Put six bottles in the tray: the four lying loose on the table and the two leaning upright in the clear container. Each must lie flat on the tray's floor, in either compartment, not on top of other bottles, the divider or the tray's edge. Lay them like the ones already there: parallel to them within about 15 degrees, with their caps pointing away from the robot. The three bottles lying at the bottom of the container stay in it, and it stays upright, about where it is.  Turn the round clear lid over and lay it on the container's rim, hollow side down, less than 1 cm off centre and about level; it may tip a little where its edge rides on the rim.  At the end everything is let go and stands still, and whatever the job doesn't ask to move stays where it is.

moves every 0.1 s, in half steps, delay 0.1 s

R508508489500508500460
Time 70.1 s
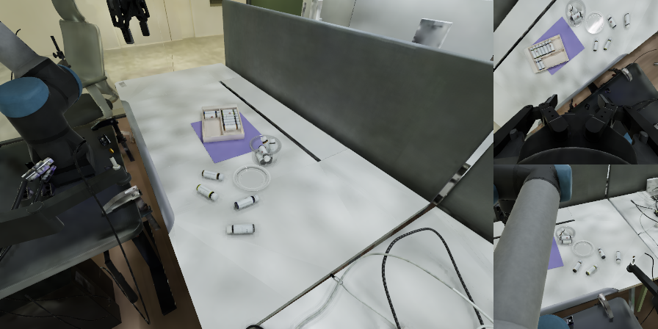C542 R418543436503600500482500402085

R515516481500516500460
R537540453500542500460
R558562427500564500490
R581590393498592501469
R600612368498614501484
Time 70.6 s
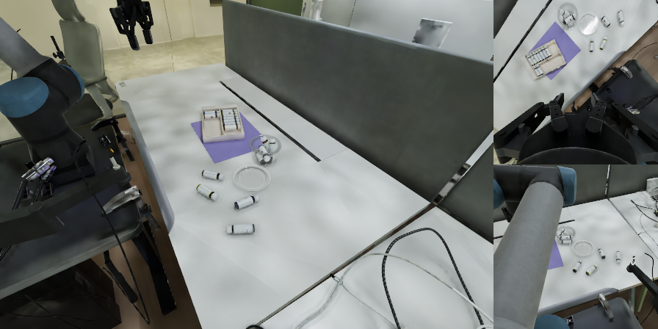C542 R422546432504600499468501405052

R612626351498628501500
R618634341498636501500
R620640336498642501500
R621642333498644501500
R621644333498646501500
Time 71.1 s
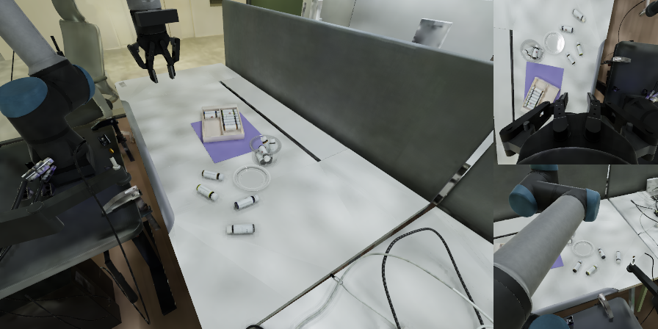C542 R440563411503600497417500444042

R619644334498646501500
R620646336498646501500
R620646336499646503500
R623646337499648503500
R623646337499648503500
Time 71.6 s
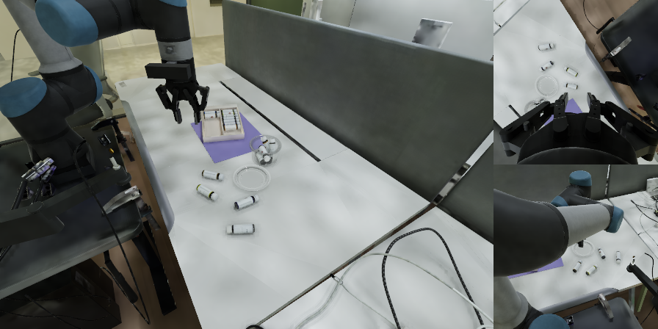C542 R459584386499600495401500517042

R623646337499650503500
R623646337499650503500
R623648339499650503500
R622648340499650503500
R612650351499632503500
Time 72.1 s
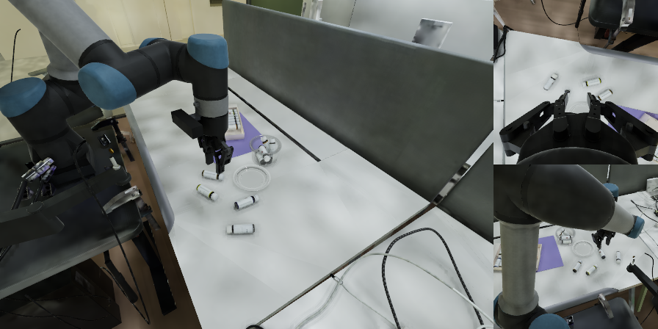C542 R478605362495600497442499581042

R600652364499614503500
R575634394498578501500
R555614422498550501500
R532580451500528500500
R517552471500514500500
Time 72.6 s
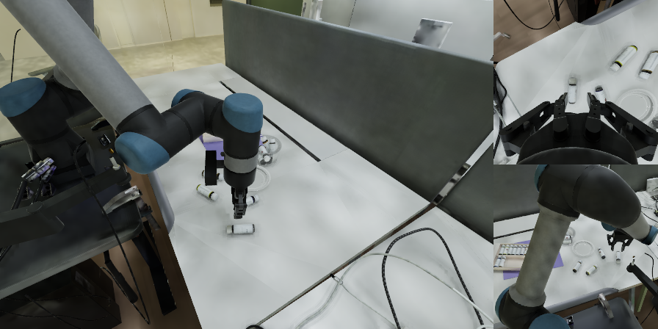C542 R492625343493600499491500600042

R508530485501508502500
R503516492
R501510497
R497506499
R496506500
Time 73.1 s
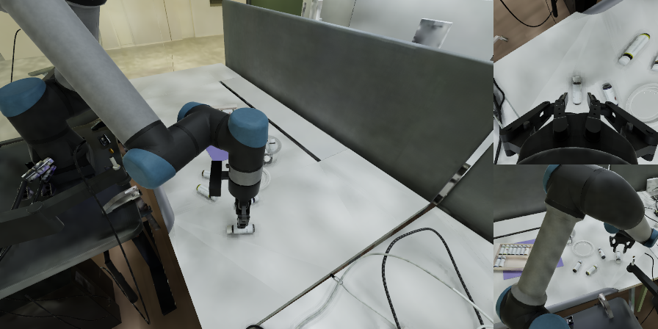C542 R494629341493600499495500600042

R496504502
hold
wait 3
R500512500
R500526500
R501548497
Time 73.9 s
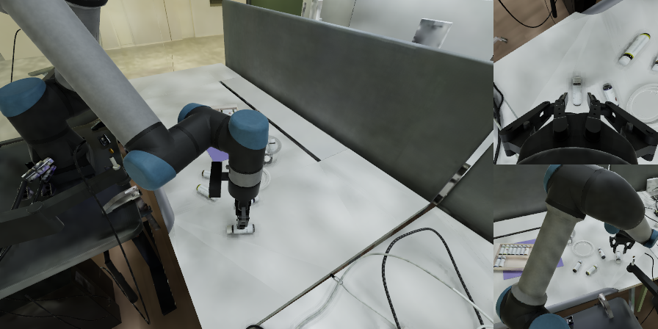C542 R494630341493600500496500600042

R501566497
R501562497
R499554498
R499538498
R497524499
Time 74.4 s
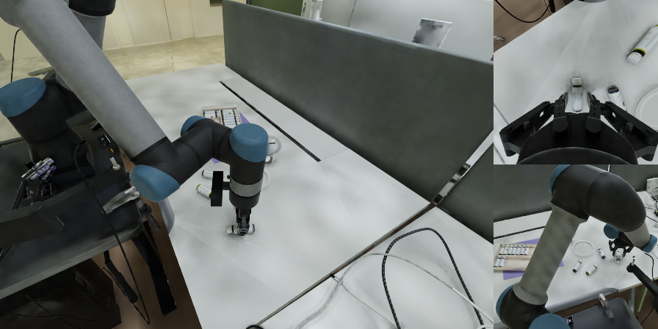C542 R494638340493600500496500600042

R499514498500498500495
R499508498500498500495
R499504498500498500468
R499504498499500498468
R500502500499500498472
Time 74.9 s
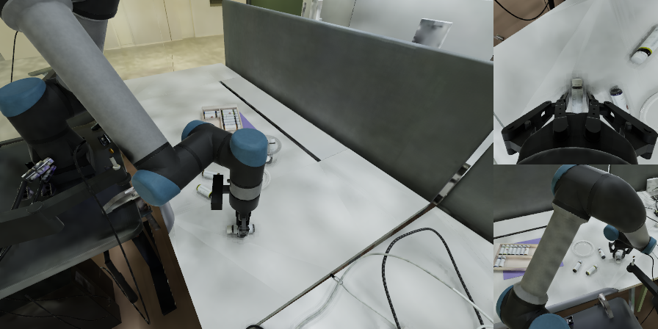C542 R494640340492600500495500600037

R500500500500500500473
R500500500500500500486
hold
hold
R500498500
R500498500500500500514
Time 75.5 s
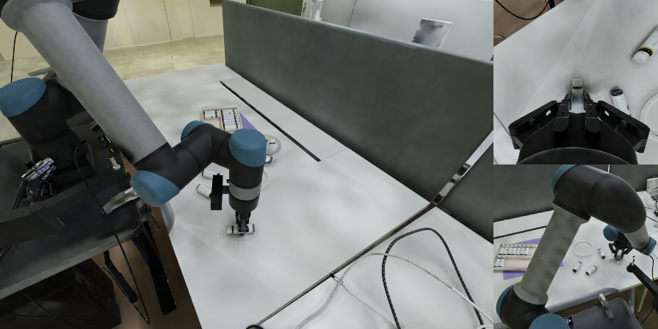C542 R494641340493600500495500600022

R500480500500500500488
R500462500500500500488
R498432510500494500488
R496404520500488500483
R486410563501462497487
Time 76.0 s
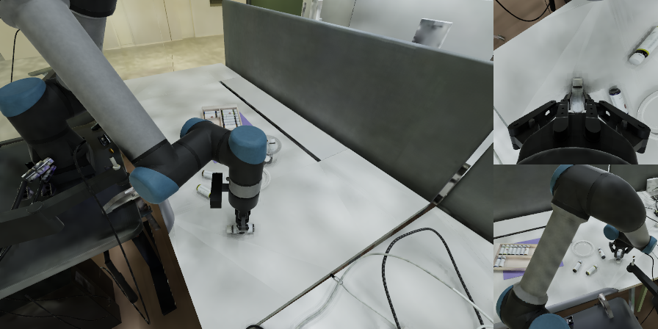C542 R494638340493600500495500600022

R477422603503438496488
R466442648504408496488
R459456683506388495488
R452464706506374495490
R450468719507366492490
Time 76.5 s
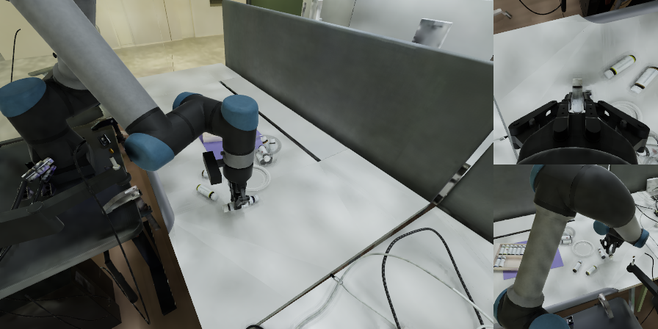C542 R490628356494600499461498592022

R448470724507364492490
R447472727508362494490
R446474730508360494490
R446476730509358496490
R444478730507356496490
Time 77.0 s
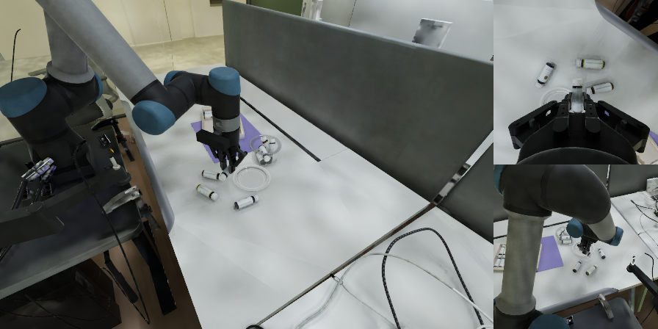C542 R482625389497600501410497544022

R444480730508356498490
R444484730508356498490
R443486729509354500490
R442488730510352502490
R442490730509352505490
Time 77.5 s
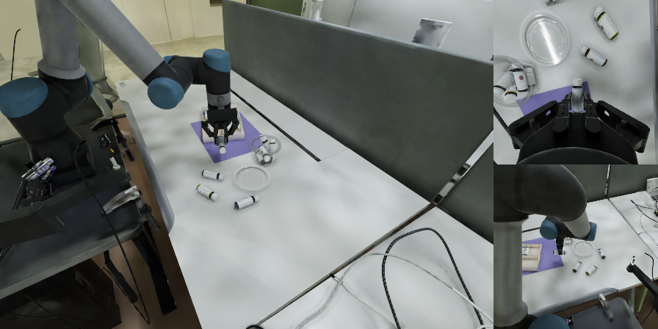C542 R474623423496600503404497471022

R442492730509350505490
R442496731507350505490
R442498731507350505490
R442502731506352508490
R444510722505366506490
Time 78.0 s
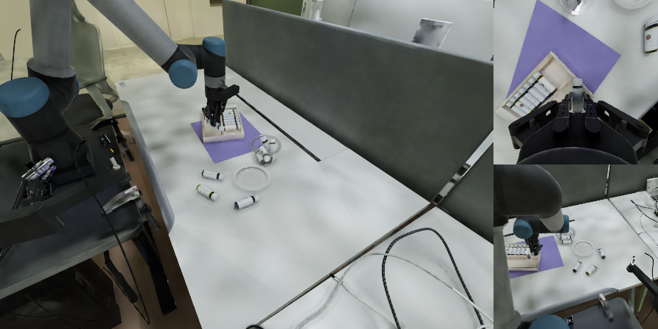C542 R465623457491600502453498412022

R446516712505382506490
R456520673504410504490
R465520638504436503490
R476514592501460502490
R485508556501478502490
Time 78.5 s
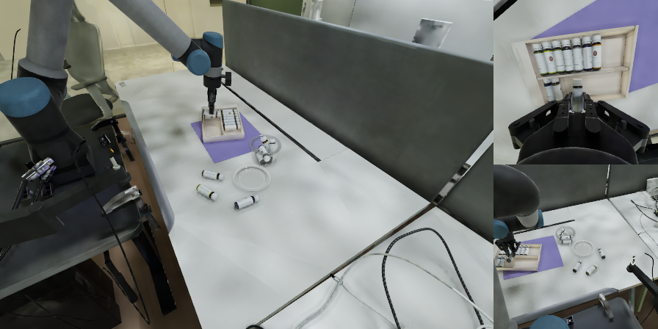C542 R458626485488599499508500400022

R494502532500488500490
R497500517500494500490
R498498510
R499498507
R500496504
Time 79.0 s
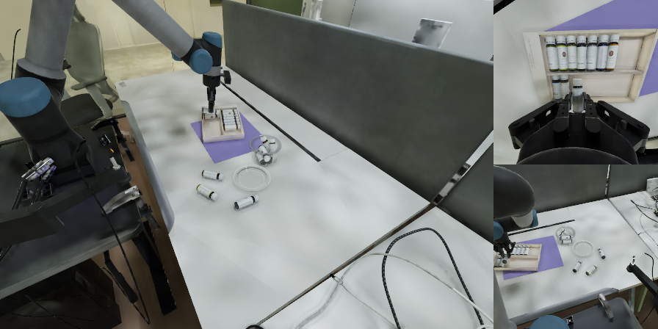C542 R457627491488599498515500401022

R502496504
R501498502
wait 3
R498514496
R496528497
R494538496
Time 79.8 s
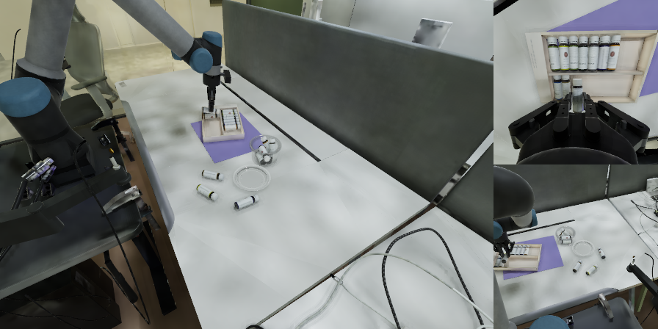C542 R457627491488599498515500401022

R494544496
R494540496
R495534498
R499526498
R502520499
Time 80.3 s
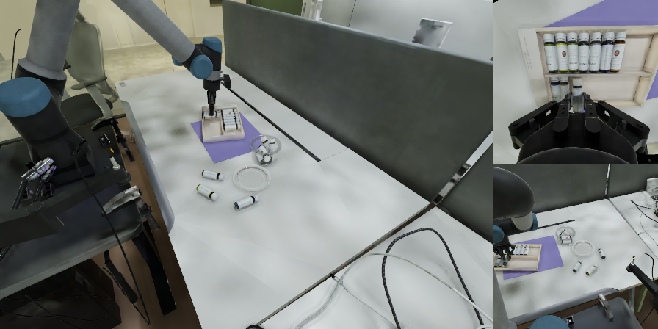C542 R456632491488599498515500401022

R504516498501500497490
R506514499501500493490
R506512499501500488490
R506512499502502486490
R501516497503502479490
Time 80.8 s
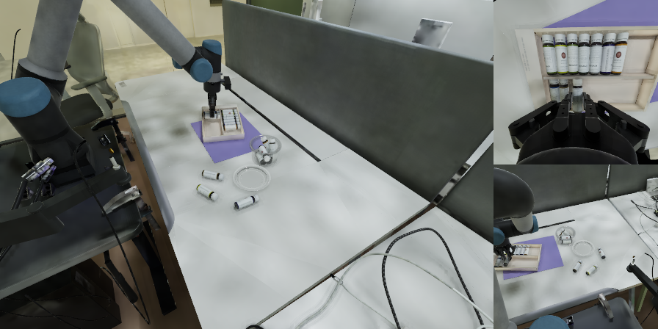C542 R457634491491600498515500401022

R497520499505502473490
R492520497505500473490
R489520496504500476490
R489514496503500483490
R489512496501500488490
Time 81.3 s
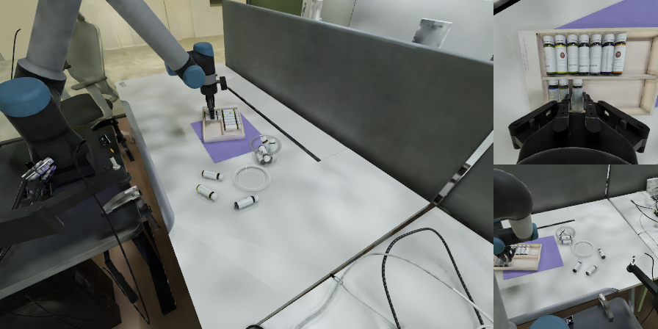C542 R457636491503600500515500401022

R492508497502500495514
R492506497501500497506
R492506497500500500506
R492506497500500500506
R495486498
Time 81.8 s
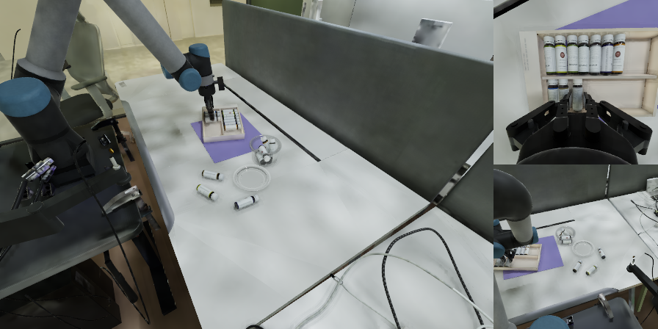C542 R457637491507600501515500401028

R497466499
R504438485500500500514
R511414472500498500514
R527422424500494500514
R542436381501492502514
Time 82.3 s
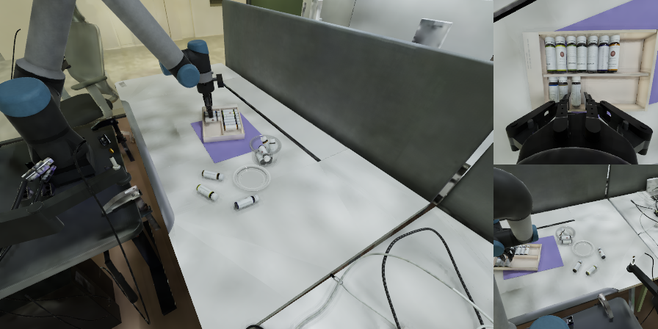C542 R456632489507600501515500401033

R557452340499488503500
R567466311499486503500
R572472293499486503500
R574476283499484503500
R575480278501484502500
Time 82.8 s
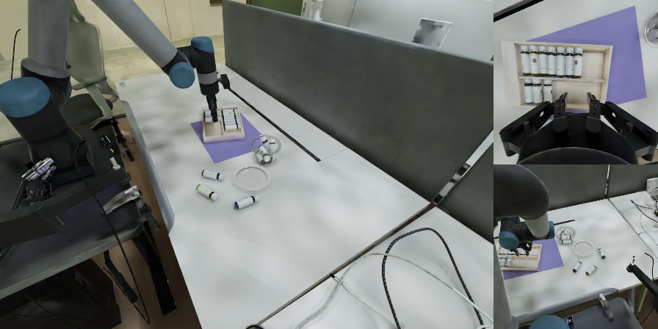C542 R464626466505600500521499402042

R575482276501484502500
R576484275501484502500
R576484275499484503500
R576486275499482503500
R576488275499482503500
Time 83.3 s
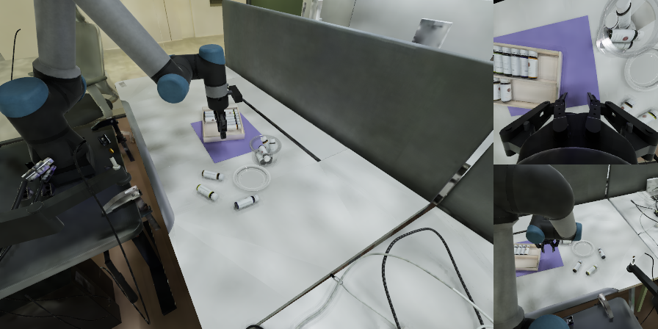C542 R475624433503600501530500404042

R578490274499482503500
R577496272499482503500
R577498272499482503500
R576500271499482503500
R575510276499484503500
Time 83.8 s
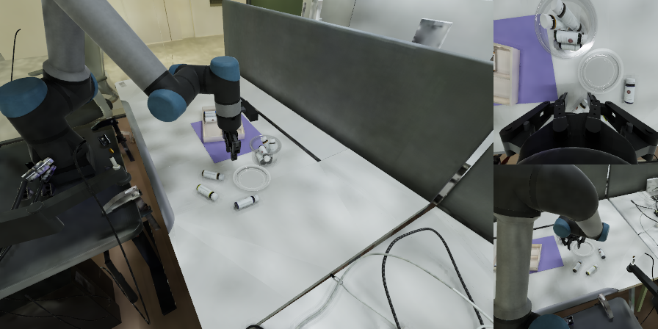C542 R486624400501600500539500408042

R573518281499486503500
R562522318499488503500
R550524353500492500500
R534516401
R521510438
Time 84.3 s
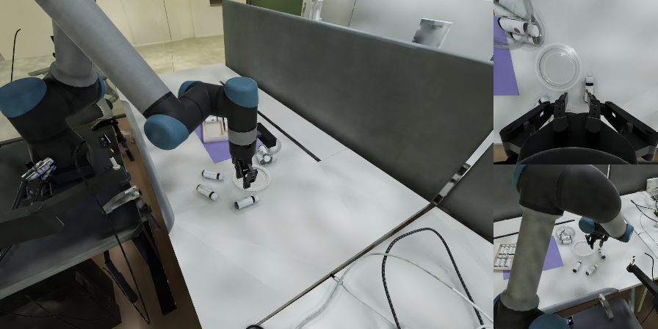C542 R496627371500600500545500411042

R512504465
R508500480
R507498488
R506496490
R505496493
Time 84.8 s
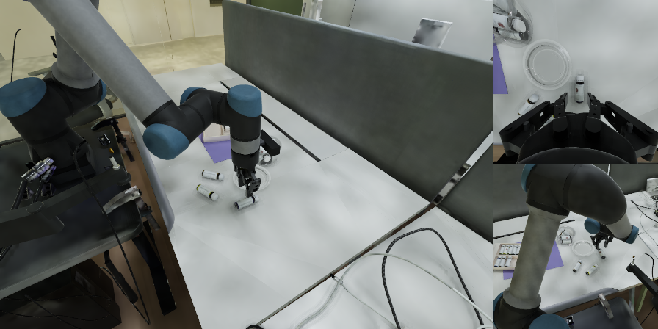C542 R497628366500600500546500411042

R503496496
hold
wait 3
R500518500
R500536500498502501500
R501562497498504501500
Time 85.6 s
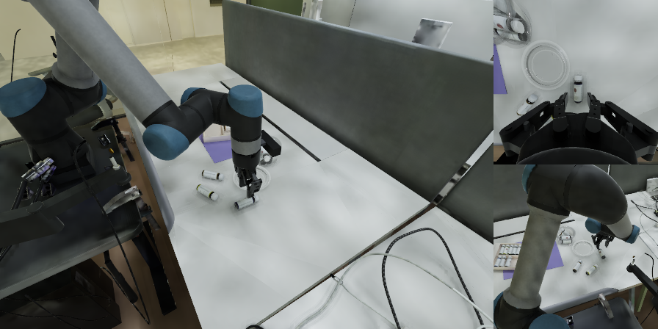C542 R498628365501600500546500411042

R501582497499506503500
R499576498
R500564500
R500544500
R500530500
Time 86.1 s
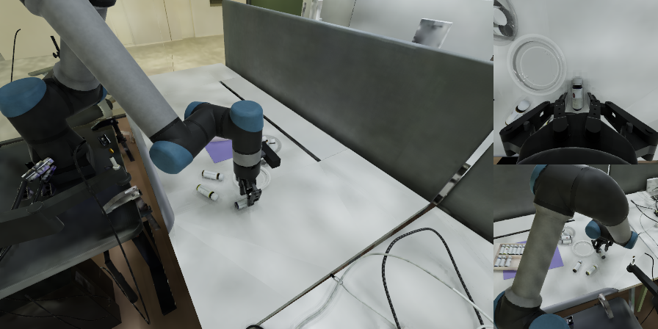C542 R498638365500600500544500410042

R500518500500500500495
R500510500499500498495
R500506500499500498468
R498504501500500500468
R498504501500500500472
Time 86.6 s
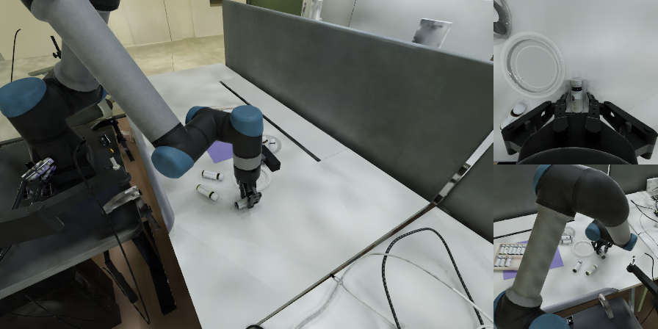C542 R498640365500600500543500410037

R496502502500500500473
R496502502500500500486
R496502502500500500488
R496484502501500502488
R496468502501500502488
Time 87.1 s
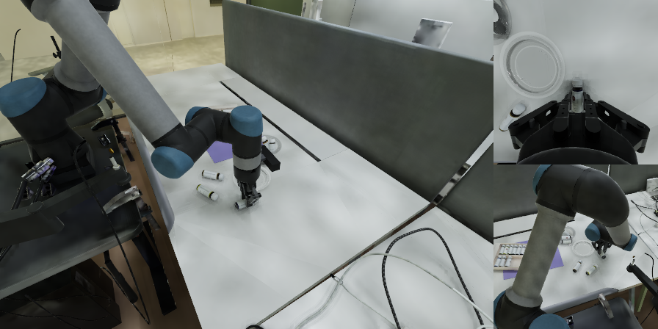C542 R498640365501600500543500410022

R494436510
R494408519
R482410558499504503490
R468422598497508504490
R452440642496512506490
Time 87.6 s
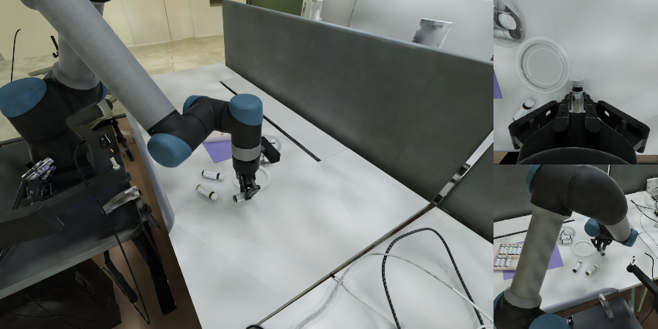C542 R497632367499600500543501410022

R441452674496514506490
R435460693495514507490
R429466704495514509490
R427470710495514509490
R426472712495516509490
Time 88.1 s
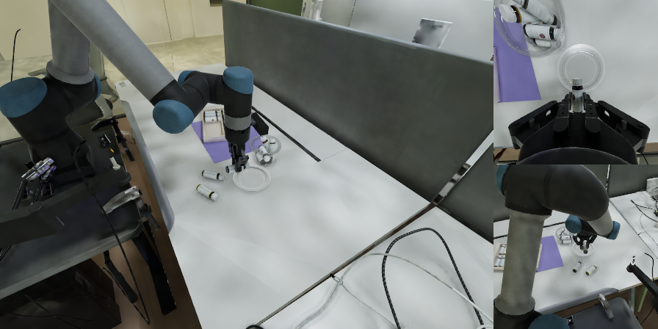C542 R489626393495600499537501407022

R425476713495516509490
R425478713495516509490
R423482714495516509490
R423484714495516509490
R424488716497516508490
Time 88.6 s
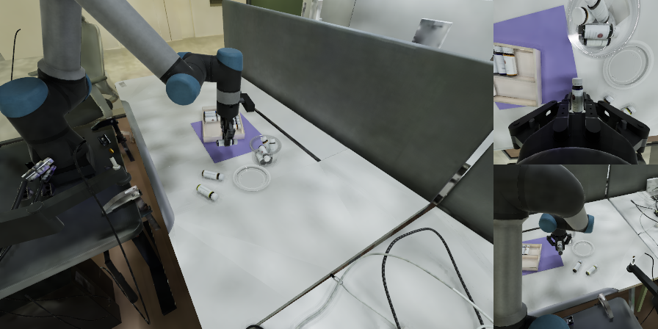C542 R478623424490599497529500404022

R424492716497516508490
R426494717497516508490
R426498717498516510490
R427508710498516510490
R431516704498514510490
